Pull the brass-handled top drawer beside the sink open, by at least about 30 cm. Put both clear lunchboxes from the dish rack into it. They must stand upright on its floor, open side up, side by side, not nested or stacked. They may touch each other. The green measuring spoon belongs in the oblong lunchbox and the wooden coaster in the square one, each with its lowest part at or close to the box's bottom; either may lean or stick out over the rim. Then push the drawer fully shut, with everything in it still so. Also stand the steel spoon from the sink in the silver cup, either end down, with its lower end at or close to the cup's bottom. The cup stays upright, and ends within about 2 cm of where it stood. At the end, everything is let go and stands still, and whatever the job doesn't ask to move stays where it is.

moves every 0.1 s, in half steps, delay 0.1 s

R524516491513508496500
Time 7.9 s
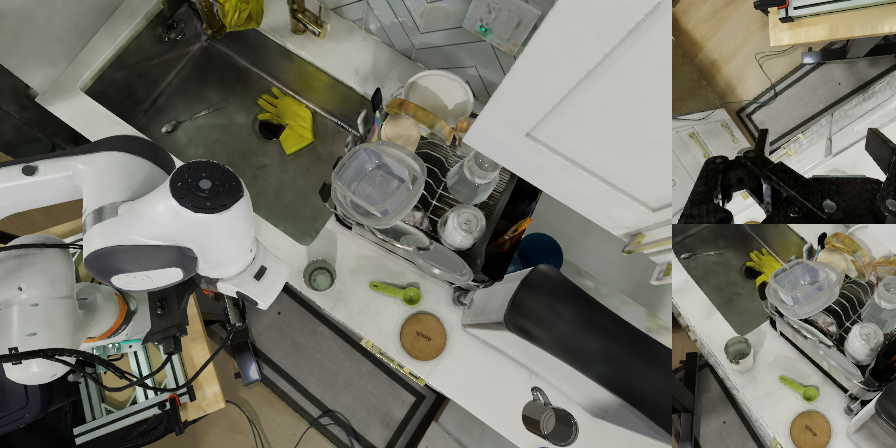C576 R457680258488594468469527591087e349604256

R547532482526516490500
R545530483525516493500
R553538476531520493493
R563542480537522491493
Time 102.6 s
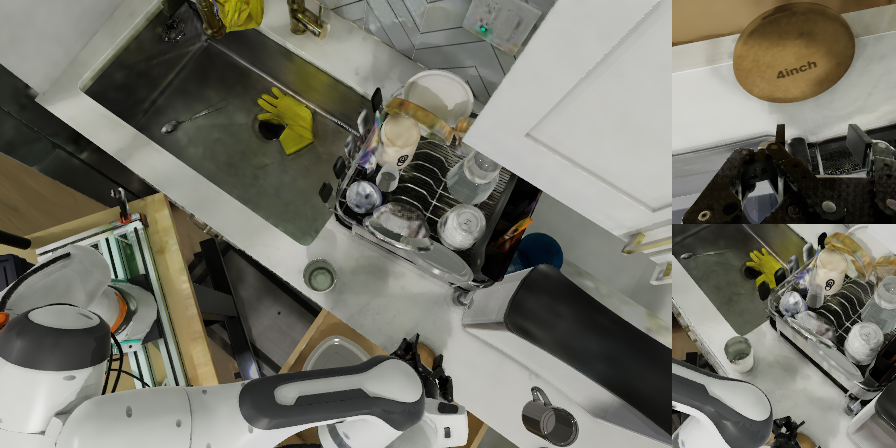C576 R545720240533576556428481567060e418623230

R468492470538538531500
R473492472538538531500
R473494472538538531500
R475496472540536530500
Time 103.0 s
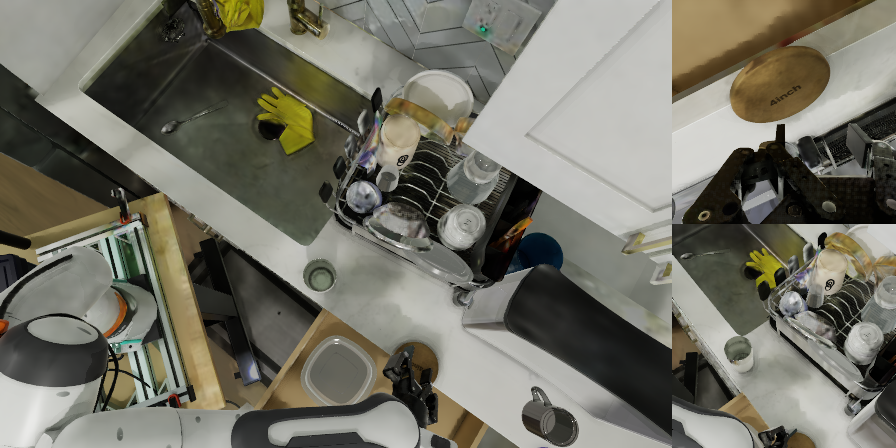C576 R541719235533570563444461573060e416623227

R475496472540536530500
R475496472541536532500
R475496472541536532500
R478498473540536530500
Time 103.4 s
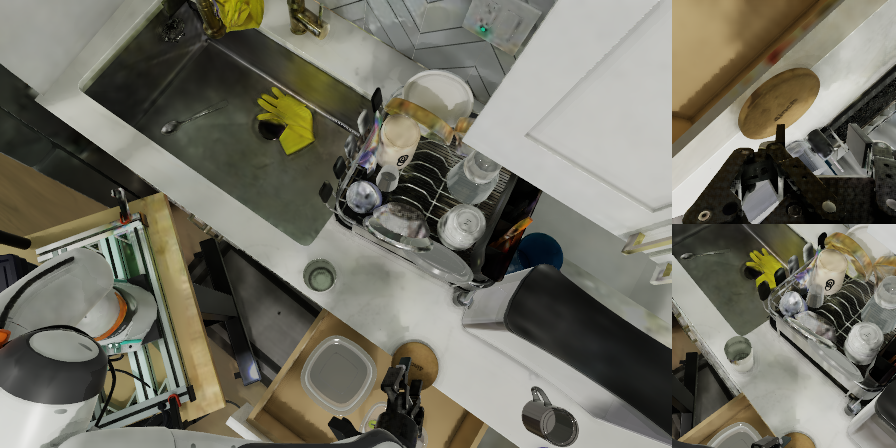C576 R537719229535563569463442573060e415624224

R478500475540536530500
R479504477540538530500
R477508480541538532500
R476512482541536532494
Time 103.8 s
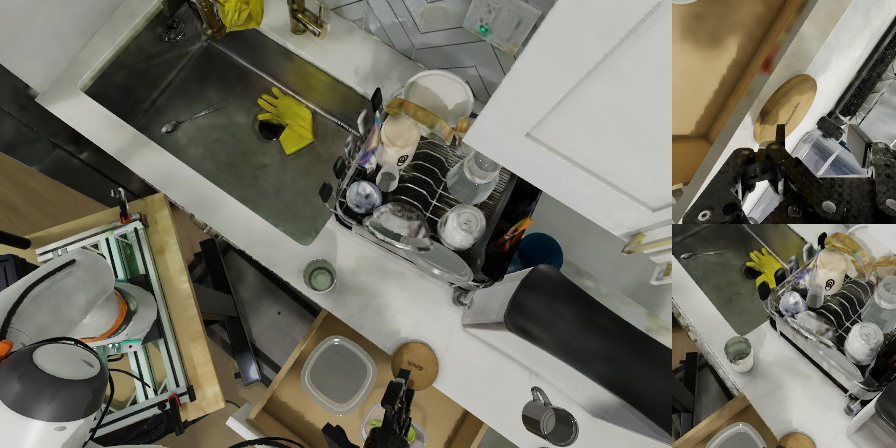C576 R535720225541555573484426565060e414625221

R474514483541536532494
R477516484540534530485
R480516487537532527491
R481514491531526522491
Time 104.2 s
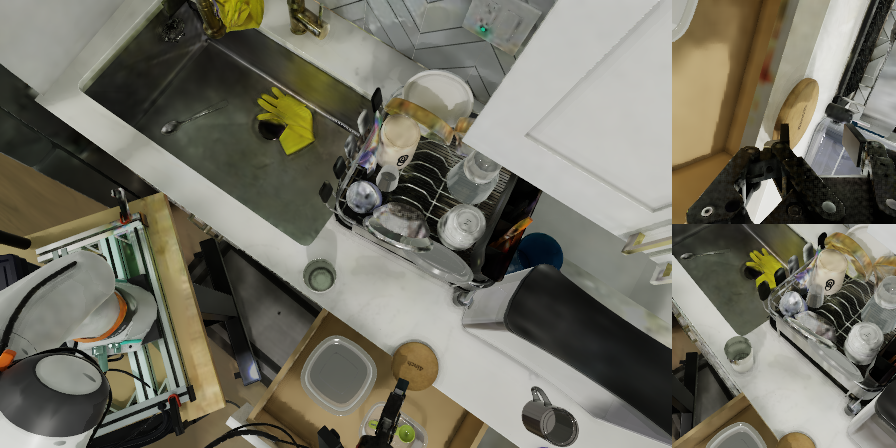C576 R533722221546548575504415552044e413626218

R484514496527522521492
R487512498525520520491
R487510498524520518492
R487510498524520518500
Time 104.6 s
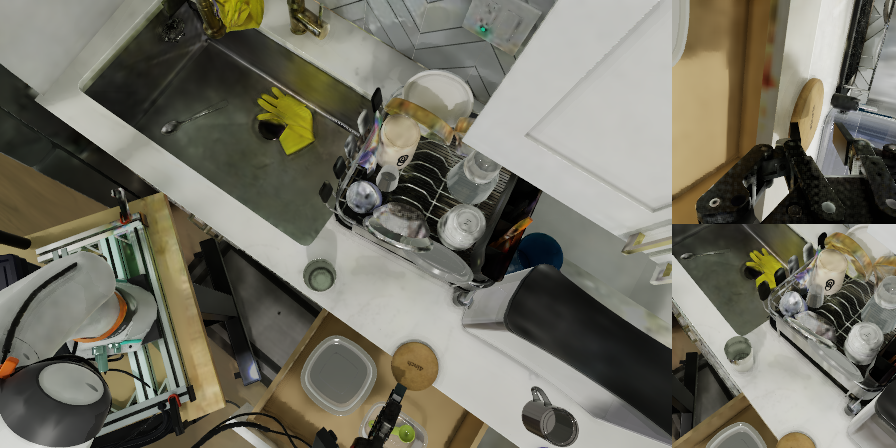C576 R532725220549544575515411543036e413628216

R487508498519516515500
R489506499514512511500
R492500500510508507500
R492498502508508506500
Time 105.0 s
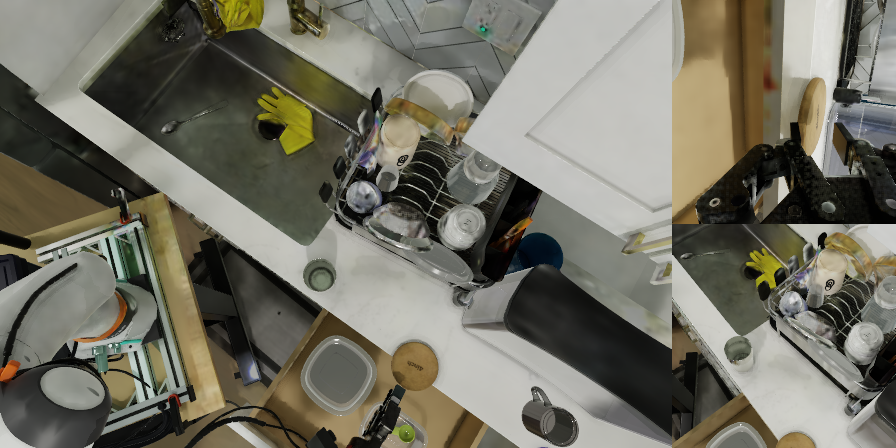C576 R531726219551542575520409537036e413628216

R492498502508506506500
R492498502508506506500
R490498503506504507500
R492496502
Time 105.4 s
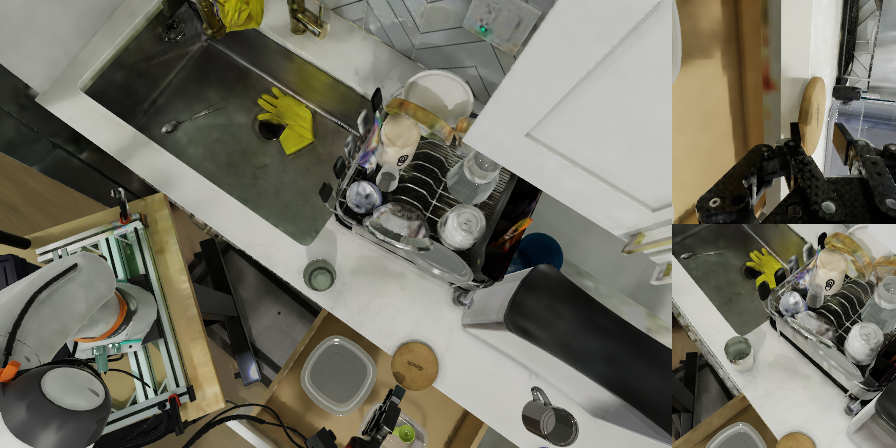C576 R531727219552541575522409534036e412628215

R494496502
R497494503
R499494502
R499496502
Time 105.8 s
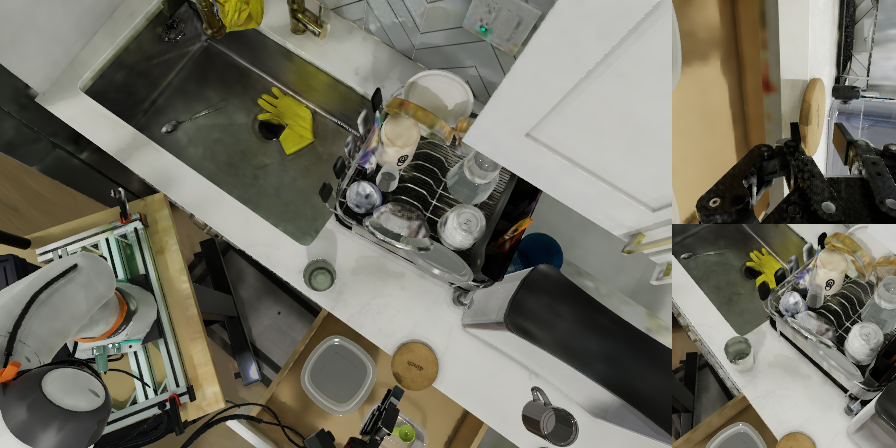C576 R531726219552540575523408532036e412628216

R499498502
hold
hold
hold
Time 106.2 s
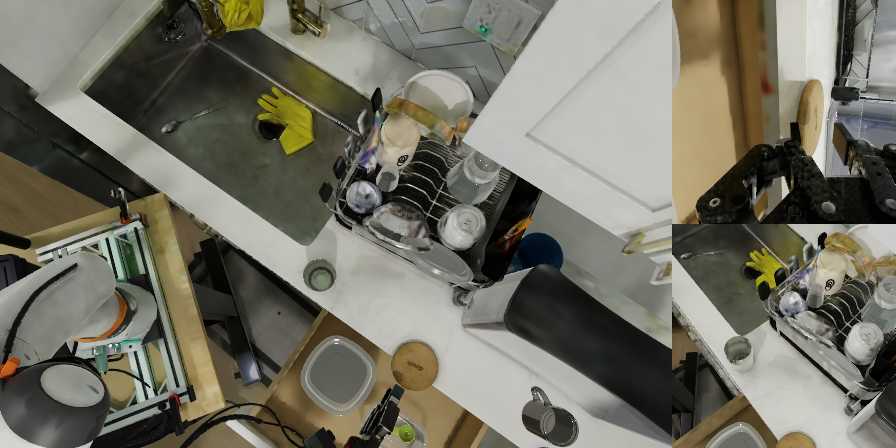C576 R531726220552541575524409533036e412627216

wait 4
R504504505506512492500
R505510509514524483500
R503518512517530478500
R496522516518534476500
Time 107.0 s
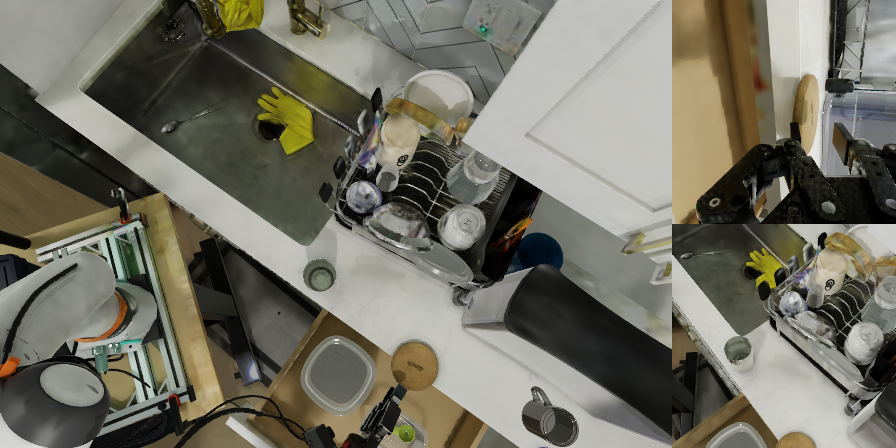C576 R532726221561533572522406524036e412627216

R496520514519534474500
R500518515519534474500
R509518518514528477500
R517516522510520483500
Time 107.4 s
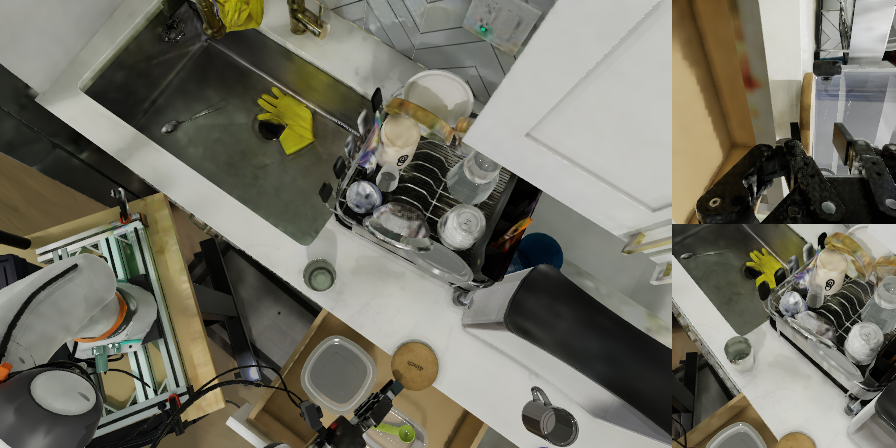C576 R531729223576518562515402510036e410627214

R523514522506514486500
R526510519503510489500
R522506512502506491500
R520506511500504494500
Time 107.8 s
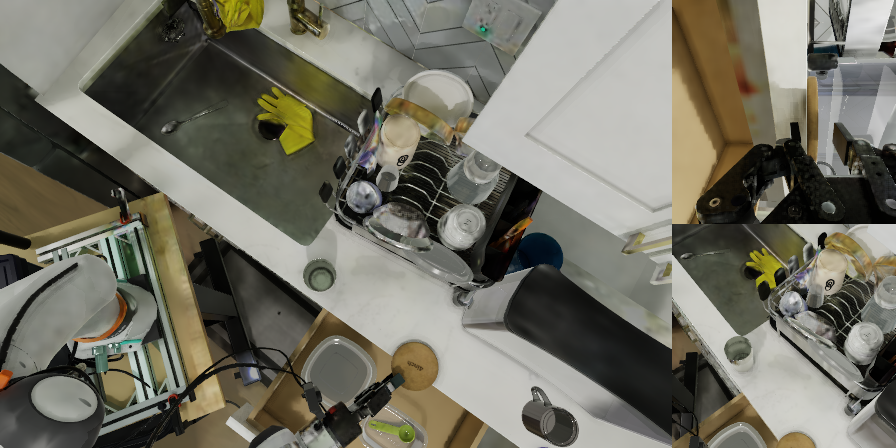C576 R533730226581512558511401506036e411629213

R520506511498502494500
R523506514498502494500
R523506516496500495500
R523508514496500495500
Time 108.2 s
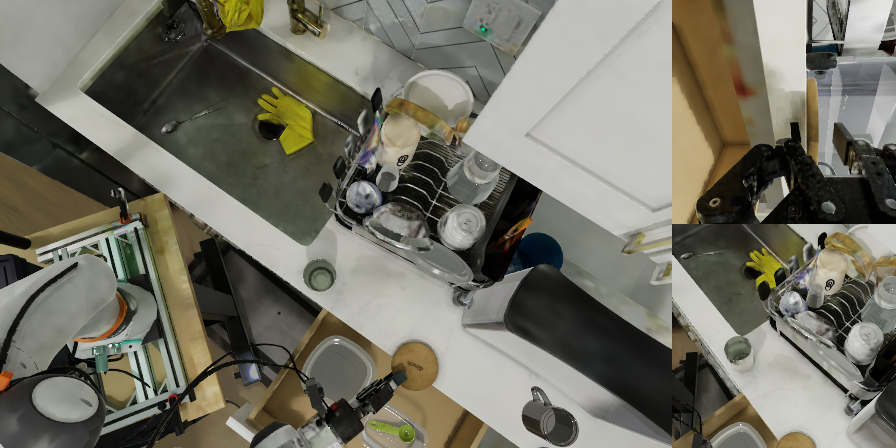C576 R535730227581512557511401505036e411629213

R519508509496500495500
R518508505496500495500
R517508501498502494500
R517508501498502494500
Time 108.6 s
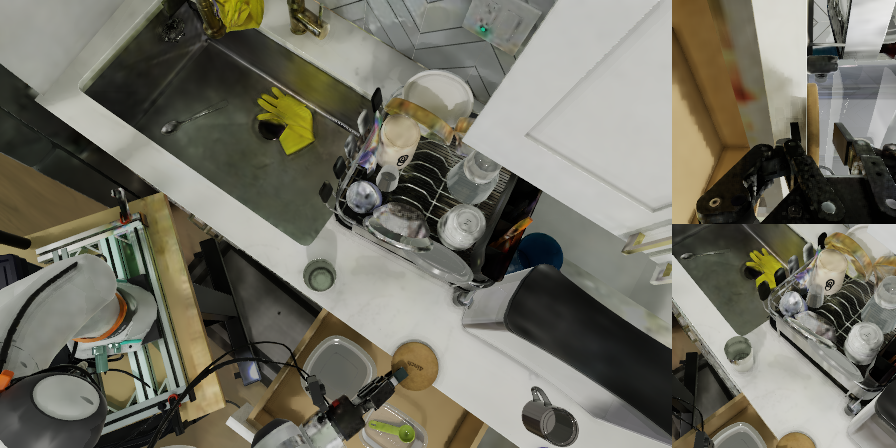C576 R535730228581512558511401505036e412630213

R517508501496500495500
R515506502
R513502496
R507500496
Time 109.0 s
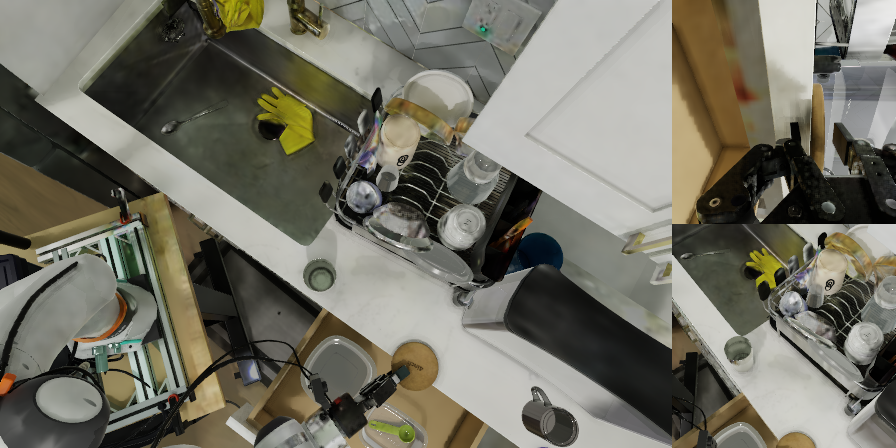C576 R537731229581512557510401506036e412631212

R501498496
R497498497
R496498499
R495498504
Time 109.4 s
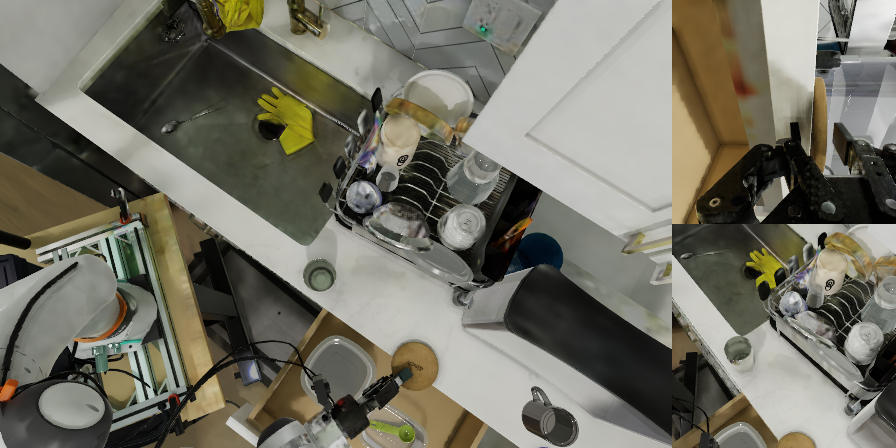C576 R538731228582510557509401506036e412632211

R495498506
R495500506
R495500504
R495500504
R495500504
R495500504
R496500501
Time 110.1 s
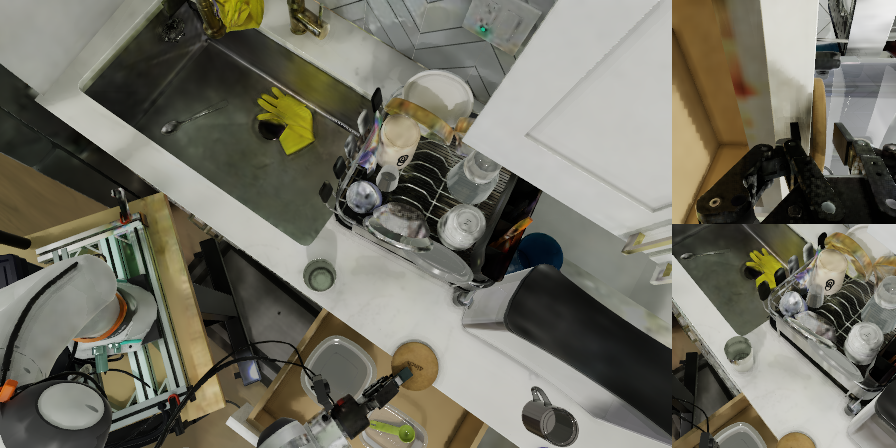C576 R537731228581511557508401506036e412632211

hold
hold
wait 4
R498498501500500500464
R498498501500500500464
